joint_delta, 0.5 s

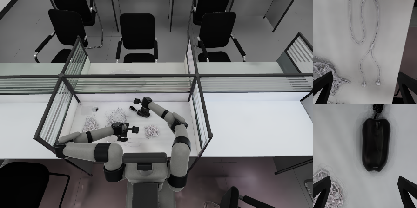R joints -50 4 -53 -72 -6 68 -56, 526 28 106, 7 18 -98, 93 -37 0, 89. L joints -55 74 -75 -142 -6 57 -57, 299 174 146, -1 -1 -100, -100 2 1, 89. Camera -199 -37 1302, 55 -2 -83, -2 -100 1

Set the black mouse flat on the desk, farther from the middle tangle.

R505466515552483478503500
